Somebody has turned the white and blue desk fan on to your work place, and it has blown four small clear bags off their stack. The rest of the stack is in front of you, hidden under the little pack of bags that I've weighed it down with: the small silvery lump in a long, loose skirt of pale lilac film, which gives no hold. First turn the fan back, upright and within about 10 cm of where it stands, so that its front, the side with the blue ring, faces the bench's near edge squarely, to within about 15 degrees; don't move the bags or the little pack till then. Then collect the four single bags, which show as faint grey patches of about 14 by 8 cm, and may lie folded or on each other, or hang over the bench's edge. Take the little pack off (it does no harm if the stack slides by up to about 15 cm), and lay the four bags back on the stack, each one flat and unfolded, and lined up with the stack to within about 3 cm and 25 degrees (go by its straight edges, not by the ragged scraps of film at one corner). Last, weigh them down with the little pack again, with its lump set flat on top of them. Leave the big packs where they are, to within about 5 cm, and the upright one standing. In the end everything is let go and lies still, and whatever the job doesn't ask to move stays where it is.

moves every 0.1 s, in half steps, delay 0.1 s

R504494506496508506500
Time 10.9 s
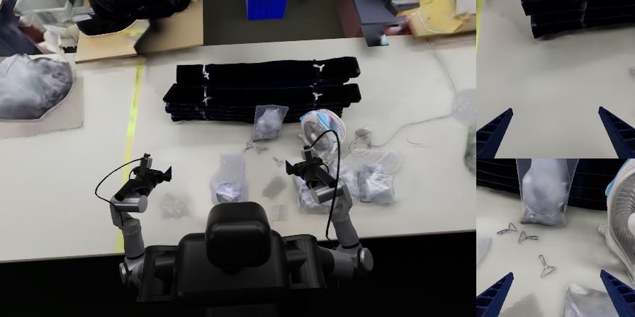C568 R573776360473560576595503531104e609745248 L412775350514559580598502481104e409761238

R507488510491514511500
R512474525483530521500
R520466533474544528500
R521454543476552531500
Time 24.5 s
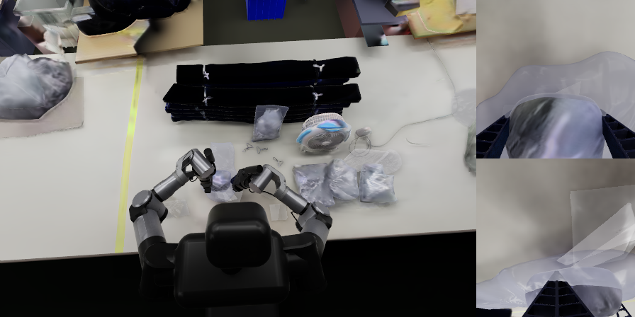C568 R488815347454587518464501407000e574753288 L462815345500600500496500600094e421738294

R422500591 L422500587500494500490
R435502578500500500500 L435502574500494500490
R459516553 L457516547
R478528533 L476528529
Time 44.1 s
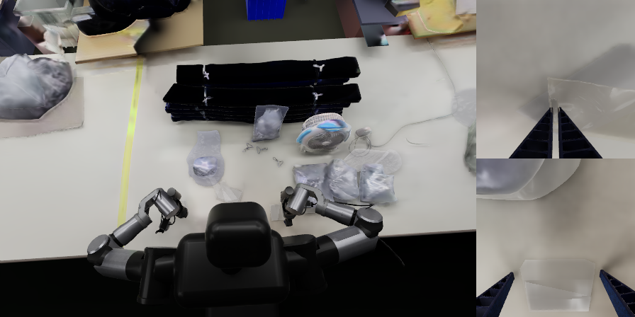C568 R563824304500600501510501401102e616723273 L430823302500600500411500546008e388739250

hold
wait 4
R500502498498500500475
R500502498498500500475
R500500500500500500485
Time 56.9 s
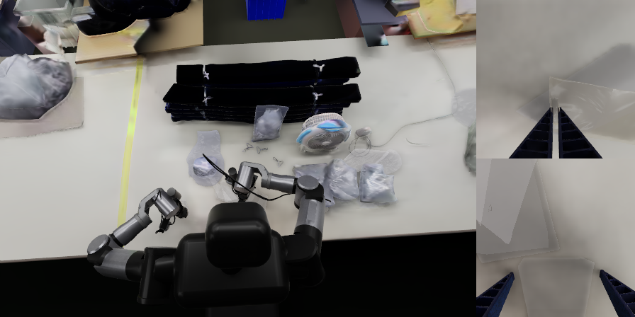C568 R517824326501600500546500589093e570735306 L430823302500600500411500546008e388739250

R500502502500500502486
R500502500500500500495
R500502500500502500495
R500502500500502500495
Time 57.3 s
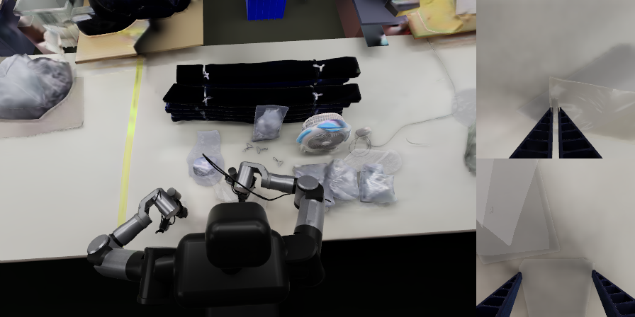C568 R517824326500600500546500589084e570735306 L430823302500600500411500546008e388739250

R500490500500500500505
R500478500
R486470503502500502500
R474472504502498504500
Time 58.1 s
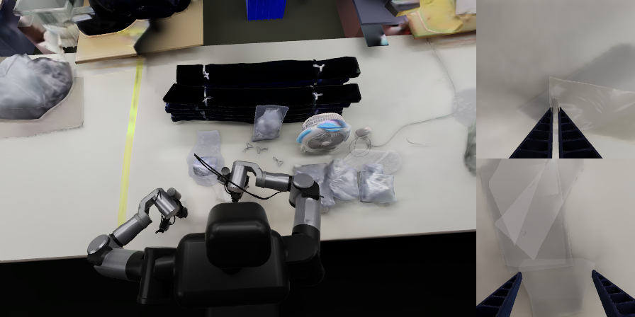C568 R503819326495600502540501592084e563734308 L430823302500600500411500546008e388739250

R430500506505490508500
R429500508505490508500
R432500506503490508500
R435502508505490508500
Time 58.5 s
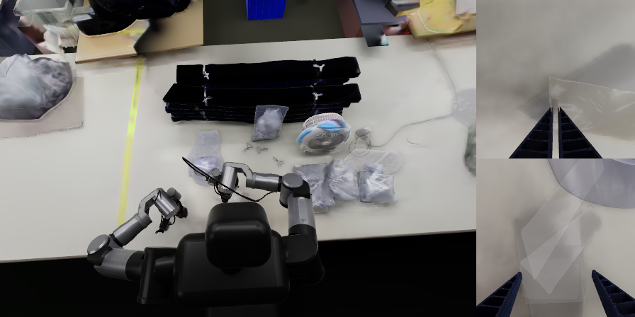C568 R489819327488599503532501595084e554735308 L430823302500600500411500546008e388739250

R445508511504494506500
R455514511
R465514512502502502500
R473510510
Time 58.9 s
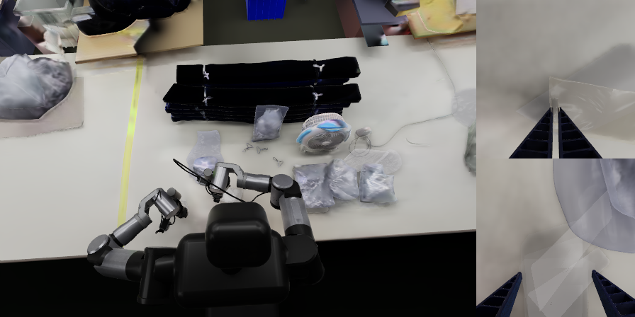C568 R478821329485599505530500595084e546736307 L430823302500600500411500546008e388739250

R488506507502500502520
R496500504500500502520
R500500502500500500513
hold
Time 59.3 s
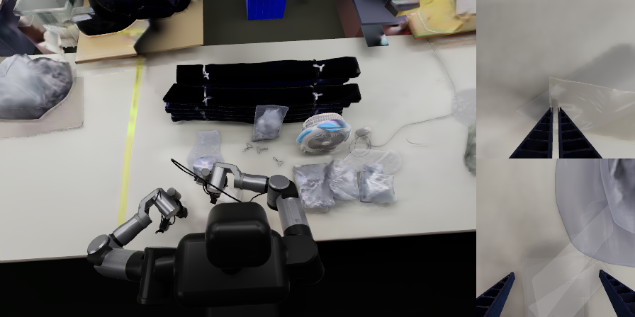C568 R477821330484599505530500595102e543736307 L430823302500600500411500546008e388739250

hold
hold
hold
hold
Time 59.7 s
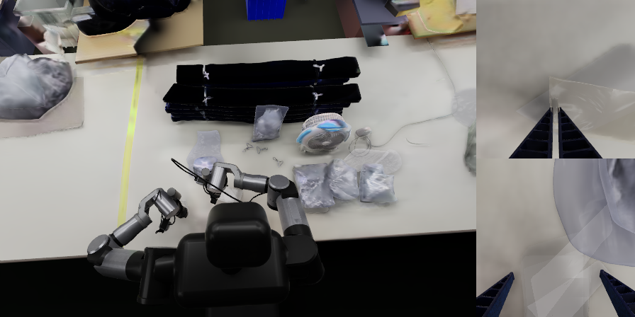C568 R477822330484599505530500595102e543735307 L430823302500600500411500546008e388739250

R492488503
R484476505
R478478505500496502460
R476488504502490504460
R474496502502484504460
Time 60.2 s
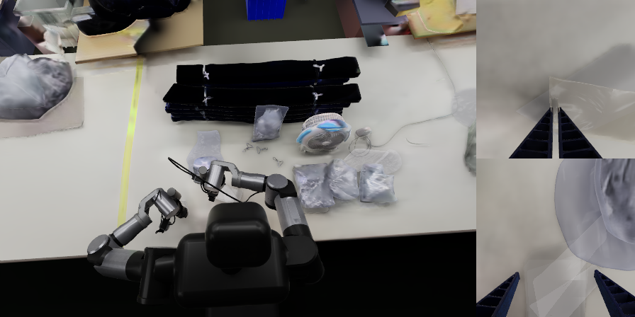C568 R473818331483598506526499596071e540734307 L430823302500600500411500546008e388739250

R472500502502482504460
R474500502504484504460
R476500502504484504460e488486503
R476506502504484504474e488486503
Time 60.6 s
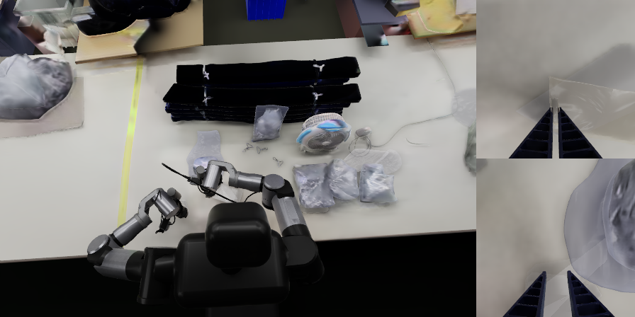C568 R467818331479598505514498599009e538733307 L430823302500600500411500546008e388739250

R482508505504484504491
R490518499502492502500
R496524500
R500526498
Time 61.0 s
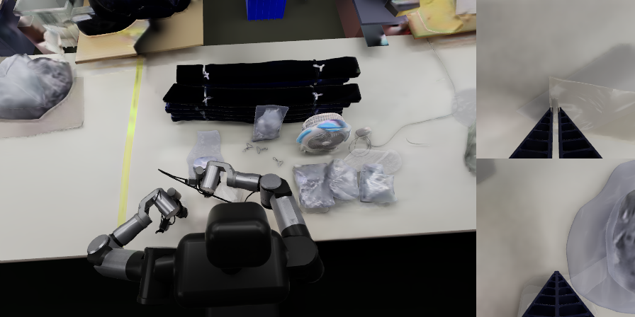C568 R464820332477597506507496600000e536732307 L430823302500600500411500546008e388739250

R502524498
R510516497
R516506495
R522502497e521490511
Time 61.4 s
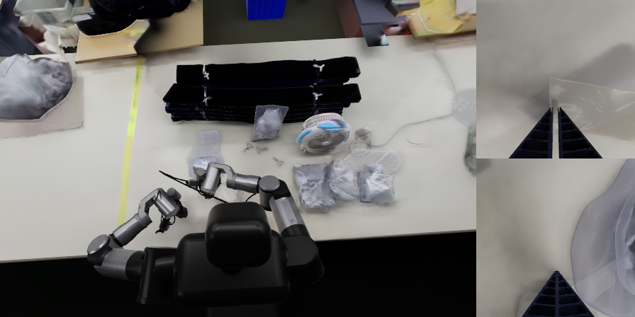C568 R465823331477597506507496600000e536734306 L430823302500600500411500546008e388739250

R524502496e523490513
R522500499
R516500495
R510502497
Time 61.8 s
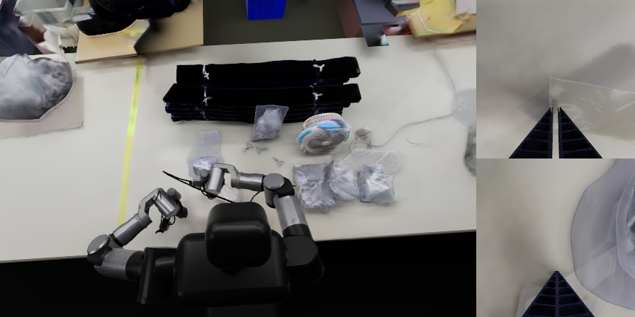C568 R469823331477597506507496600000e540732308 L430823302500600500411500546008e388739250

R506502498
R504502498
R504502500
R504504500
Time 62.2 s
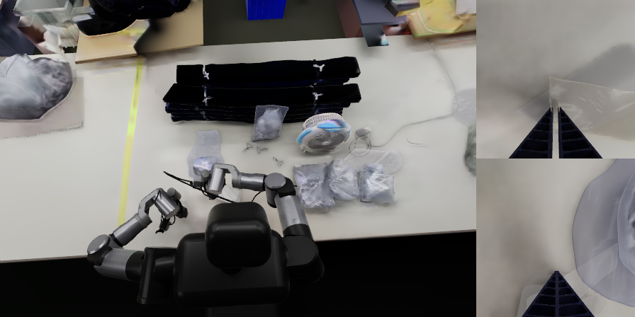C568 R470823330476597506507496600000e541733308 L430823302500600500411500546008e388739250

R504504500
hold
hold
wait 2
R498482500
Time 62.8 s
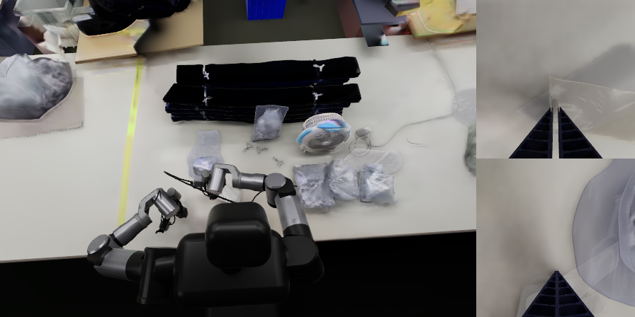C568 R470824331477597506507496600000e542732308 L430823302500600500411500546008e388739250

R496466500
R504440504498506500500
R516424507496514498500
R533440514492534496500
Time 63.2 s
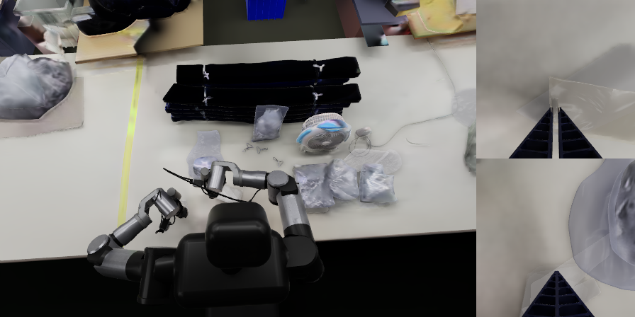C568 R473813331479598505513498599000e544729310 L430823302500600500411500546008e388739250

R545464513488550493500
R569476516487566491500 L504484496
R581474517487576489500 L508470493
R591476518487578487500 L535470484500496498492
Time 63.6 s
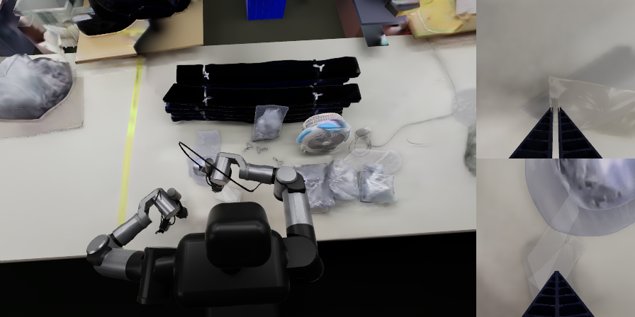C568 R484808334486599504552504586000e550725313 L430821301499600499411500545008e388739250

R589476518489578489500 L558478476502494498492
R591478518493578488500 L580488469502494498492
R591480516493578486500 L591496462500490498492
R585482513495580492500 L596500466500490498492
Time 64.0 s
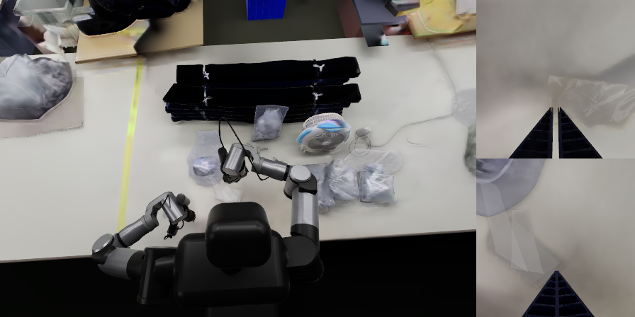C568 R507803338499600501594500534000e563723313 L444817295500600500407500538008e393745252

R583486515500582498500 L596500472500492498492
R581490513500580500500 L599500480500494498492
R579492513500580500500 L599502484500496498492e572546541
R579492513500580500500 L597504490498496498492e578540541
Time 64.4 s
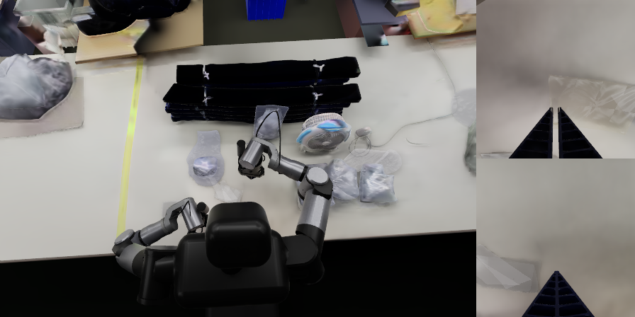C568 R523801341501600500598499479000e575722311 L462818290501600500405500532008e405755256

R581492511500580502500 L595504492498494500492
R577494511502578502500 L587506493500494500492
R573494511502574500500 L577508493500496500492
R558494510500558502500 L565510494
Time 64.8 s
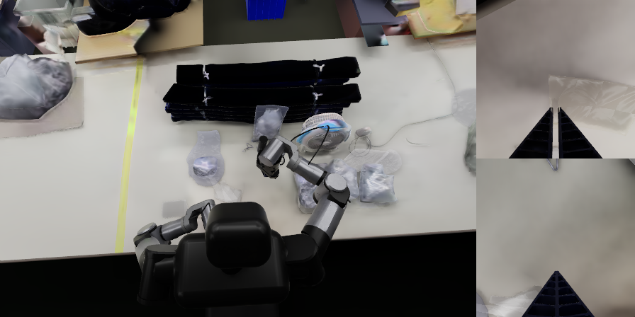C568 R542799344502600500563499422000e590721305 L483819289501600500404501527008e422763263

R546496509500546502500 L558512496
R530498506500532500500 L542514497
R518498503500518500500 L532512498
R504498500500508502500 L518506499500500500528
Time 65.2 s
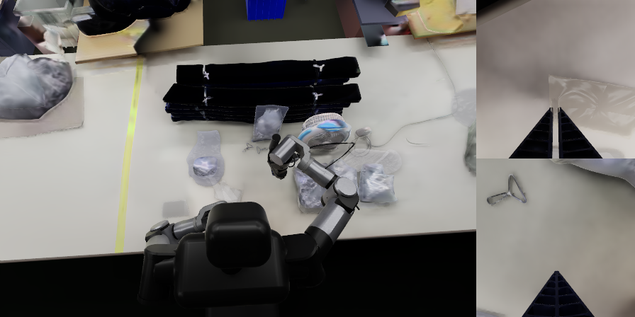C568 R549799345501600500542499409000e595720301 L492821288501600500404501527008e431765265

L506502500500500500528e510506493
L502500500500500500520e506504492
hold
hold
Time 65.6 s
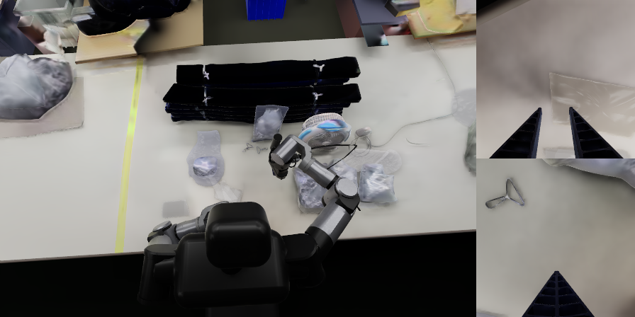C568 R549799345501600500541499409000e596720301 L493821288501600500404501528035e432766265

hold
hold
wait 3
L500486500
L498470500
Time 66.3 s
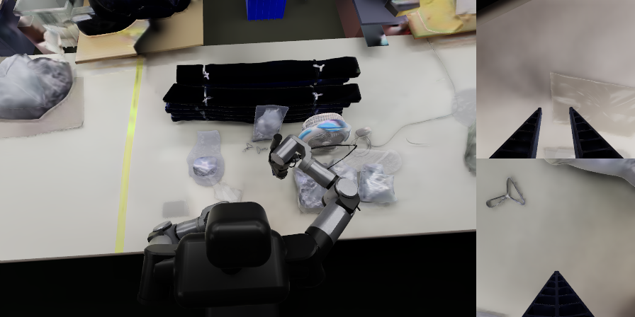C568 R549799345501600500541500409000e596720301 L493820287501600499403501526035e431764267

L479452511504512498540
L461444516504522496540
L428462526505538490540
L404482532505550484535
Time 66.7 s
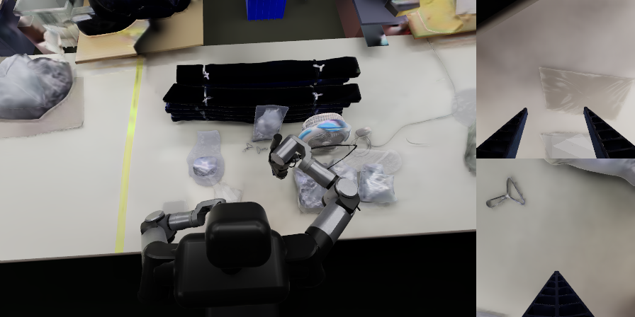C568 R549799345501600500541500409000e596720301 L485812290505600500410505543081e418754272

L386492535507554482522
L384494535511556481508
L378494534510554495500
L378494534508554506500
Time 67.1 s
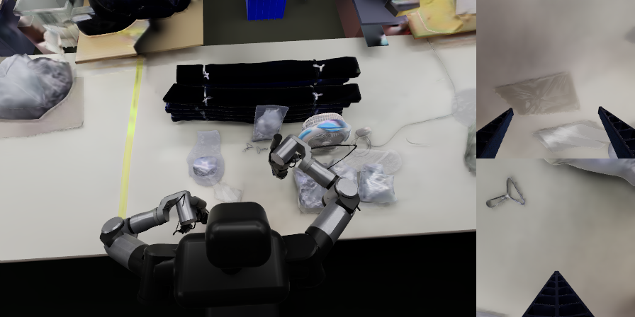C568 R549799345501600500541500409000e596720301 L461810297515599501438509578102e392737265

L381494539507556514500
L377494540507554518500e473446486
L400496532503546514500e483464487
L414498525501536514500
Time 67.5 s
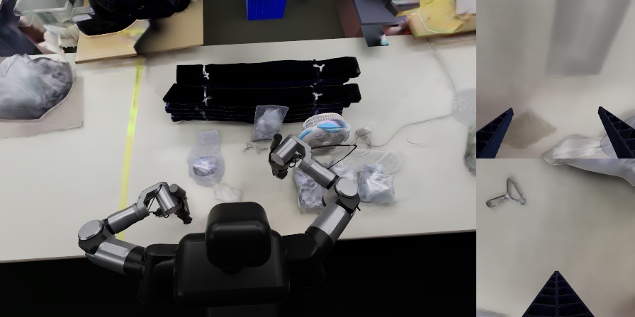C568 R549799345501600500541500409000e596720301 L437809304505600500475501597102e383724261

L443498516501524510500
L463498512502514506500
L484500503500506502500
L494498502
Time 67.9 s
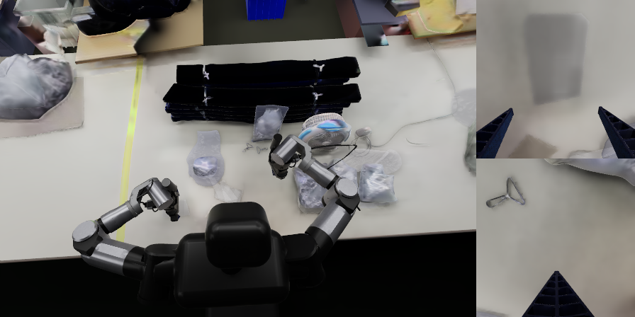C568 R549799345501600500541500409000e596720301 L429809306500600500487500599102e382720261

hold
hold
hold
L500514502
L502530502
